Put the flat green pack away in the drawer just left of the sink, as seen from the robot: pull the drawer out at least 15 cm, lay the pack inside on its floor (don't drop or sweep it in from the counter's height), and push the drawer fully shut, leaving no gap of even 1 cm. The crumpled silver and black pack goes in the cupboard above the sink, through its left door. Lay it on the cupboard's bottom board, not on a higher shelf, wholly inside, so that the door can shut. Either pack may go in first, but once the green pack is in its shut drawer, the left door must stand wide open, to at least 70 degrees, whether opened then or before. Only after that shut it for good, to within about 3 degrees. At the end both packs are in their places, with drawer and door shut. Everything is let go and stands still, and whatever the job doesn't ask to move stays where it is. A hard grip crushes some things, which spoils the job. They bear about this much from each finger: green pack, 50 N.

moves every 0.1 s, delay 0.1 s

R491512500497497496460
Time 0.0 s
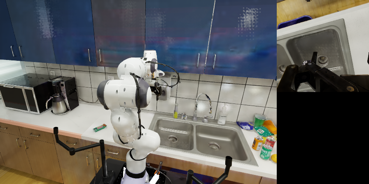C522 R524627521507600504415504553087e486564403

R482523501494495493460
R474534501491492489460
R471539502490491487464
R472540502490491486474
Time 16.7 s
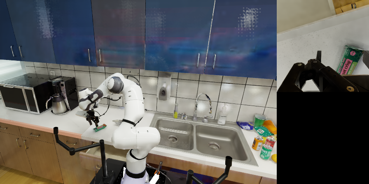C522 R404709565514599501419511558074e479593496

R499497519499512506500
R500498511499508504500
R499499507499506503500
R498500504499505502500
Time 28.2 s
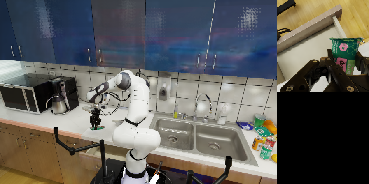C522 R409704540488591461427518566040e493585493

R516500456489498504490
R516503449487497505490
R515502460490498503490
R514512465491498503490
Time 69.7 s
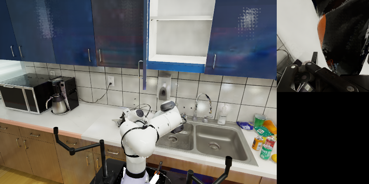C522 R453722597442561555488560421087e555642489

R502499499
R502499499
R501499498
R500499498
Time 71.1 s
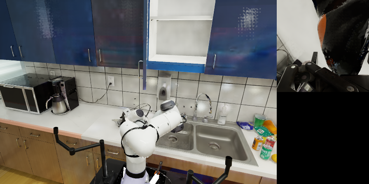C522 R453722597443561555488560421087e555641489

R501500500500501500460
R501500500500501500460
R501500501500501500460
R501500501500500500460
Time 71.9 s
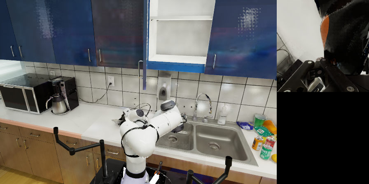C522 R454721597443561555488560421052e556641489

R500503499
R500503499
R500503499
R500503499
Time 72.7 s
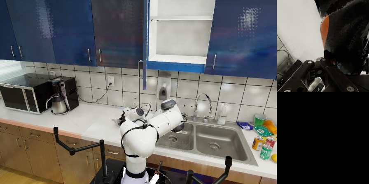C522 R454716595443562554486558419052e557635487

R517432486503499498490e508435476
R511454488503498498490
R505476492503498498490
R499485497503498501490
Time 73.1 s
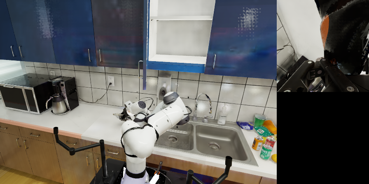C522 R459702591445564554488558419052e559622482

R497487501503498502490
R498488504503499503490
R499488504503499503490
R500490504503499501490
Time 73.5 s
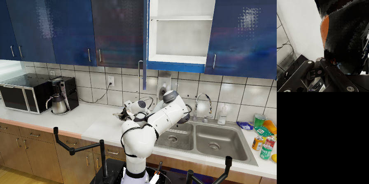C522 R458701591444563554488558420052e559619481

R501493504
R501496504
R501497504
R500499503
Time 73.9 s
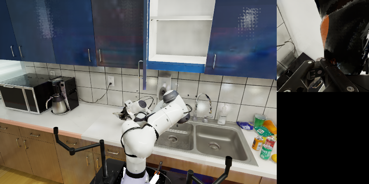C522 R459699591443562555488560421052e559619481

R499499502
R498500501
R498500501
R498500501
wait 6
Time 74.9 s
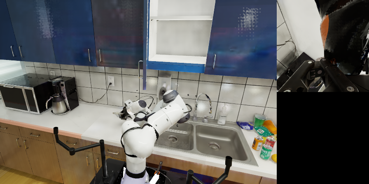C522 R458698592443561555488560421052e559618480

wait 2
R519487500497507502490
R537471500495513503490
R555457499493519504490
R566450494491522503490
R569450486490522501490
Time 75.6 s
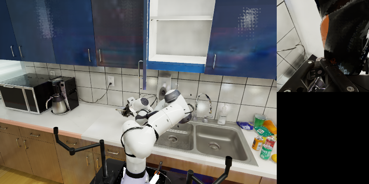C522 R470688596448559561474557422052e562614474

R567453481488522501490e506445438
R564455478488521500490e503450437
R561457477488520500490
R560458475489519500490
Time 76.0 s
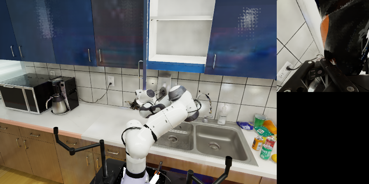C522 R490671595460563566456550425052e564602458

R560459475490518500490
R560459474491516500490
R559459474492515499490
R558459472492513499490
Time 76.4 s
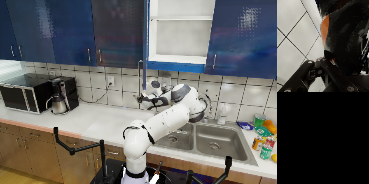C522 R508656591471568567442543431051e564595442

R557458470493511499490
R555457468494509498490
R553455466495508498490
R550452465495507497490
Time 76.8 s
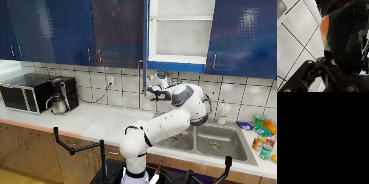C522 R525642584481573566435541436051e563592428

R549449464496506497490
R545445464496506495490
R543443463496505494490
R537440461496505492490
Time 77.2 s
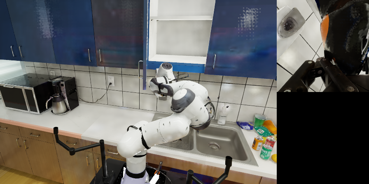C522 R539626575490576564432542440051e560590417

R533439460496504490490
R528437459496504488490
R526436459496503487490e476484475
R526435462498502487490e476485478
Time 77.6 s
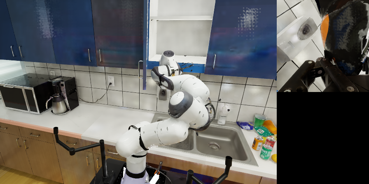C522 R547606564502578562435548441051e555588409

R528434465499502486490
R531434472502501486490
R533433478504500487490
R536432485507499488490
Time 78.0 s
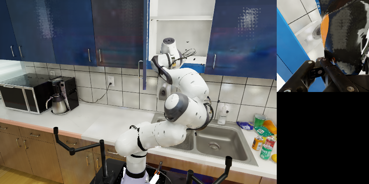C522 R554585556511575565441558443051e551586404

R539432490509498488490
R543434500510500490490
R546435508511502491490
R548442526511506495490
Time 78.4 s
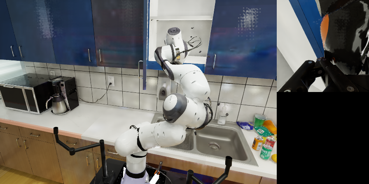C522 R564565553516567573448568449051e550584405

R548448542511510498490
R544463551508513501490e484470546
R539473553505515502490e480468550
R536479551504517504490
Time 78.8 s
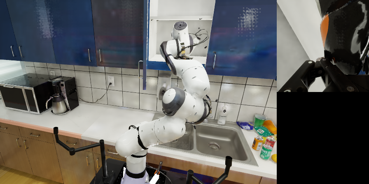C522 R576554564521559578444573460051e549580413

R527483537503514503490
R525486536503515505490
R526488537503516506490
R529491542503517508490
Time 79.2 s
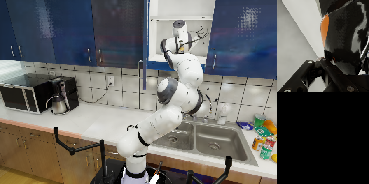C522 R582551575528559576437571468051e546575425

R524492535502514506490
R524492535502514506490
R525492535503515506490
R529495539503517507490
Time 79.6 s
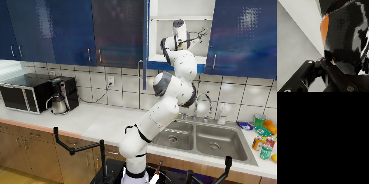C522 R588552587532560573429567476051e542573438

R524495531502514505490
R522498530502512505490
R521500525502511505490
R522503522502511505490
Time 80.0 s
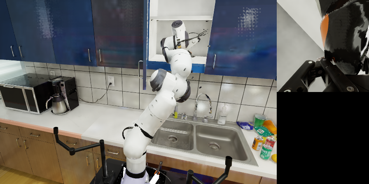C522 R592553598536560571424564485051e540573450

R519504515501510504490
R517506512500508503490
R516507510500507502490
R516509509500506502490
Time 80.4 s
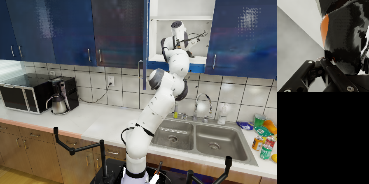C522 R595554603539561569422562490051e539575458

R515511509501505502490
R513510506501504502490
R513509505501504502490
R512508505501504502490
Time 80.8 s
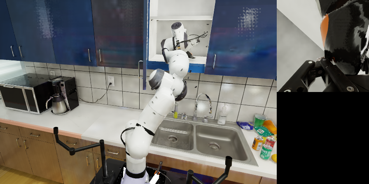C522 R596557605539561569421561491051e540576460

R512509506501504501490
R510507506501503501490
R510507505501503501490
R510506504501503501490
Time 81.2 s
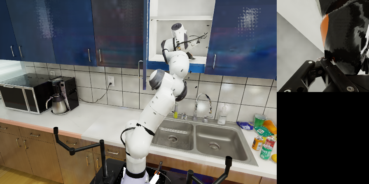C522 R597558606539561569421560491051e540577461

R511504503501503501490
R510503502501503501490
R510503502501503501490
R509503502501503500490
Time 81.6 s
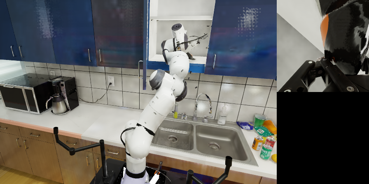C522 R597559606539562569421560491051e540577462

R509503501501503500490
R508502502
R505501501
R503500501
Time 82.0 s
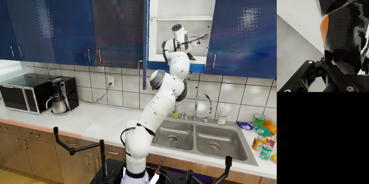C522 R599560606541561568420560493051e541578462

hold
hold
hold
hold
R499500500500500500524
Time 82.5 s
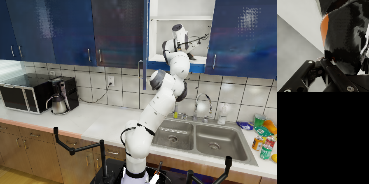C522 R600560607541561568420560494050e541578462

R499500500500500500524
R499499499500500500524
R498498498500500500518
R494492491500500500510
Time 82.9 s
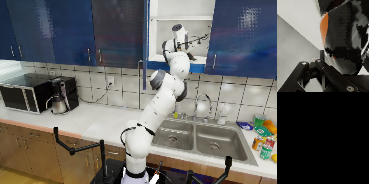C522 R600559607541561568420560494073e541578462

R490486484
R483476471
R478468458
R472466449
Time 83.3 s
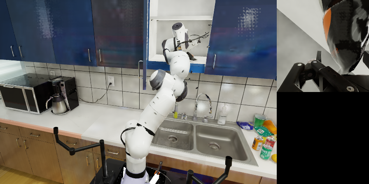C522 R597552603540558571420560495074e540576459

R469469445495501499500
R474484459494501499500
R482500474494501499500
R489511488494500499500
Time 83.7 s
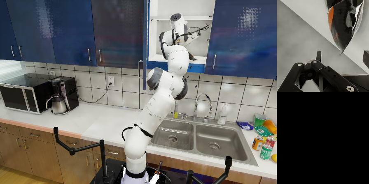C522 R591540591541558571420560497074e537571450

R493516494495500500500
R494514495495500501500
R494511494496500501500
R495508494497500501500
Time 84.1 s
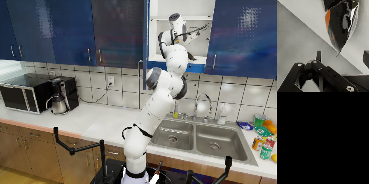C522 R590543591540560569420560495074e535570449

R496504495
R497501496
R498500498
hold
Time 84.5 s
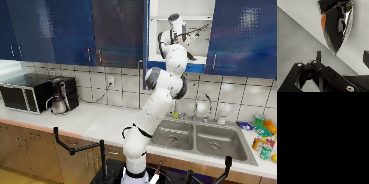C522 R589544589541561568420560494074e535569448

hold
hold
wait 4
R495498487498499503500
R489498473497499507500
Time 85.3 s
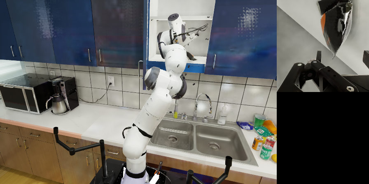C522 R589544589541562568420559494074e534569446

R484496461496499509500
R487497468497499507500
R487499467496499507500
R485501466496499508500
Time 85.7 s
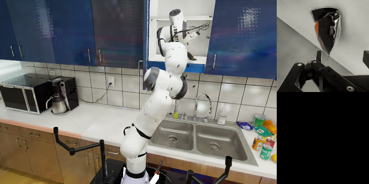C522 R585542578535567565415552492074e533567441

R482501460496499510500
R487500469498499508500
R487500467499499508500
R486502465499500509500
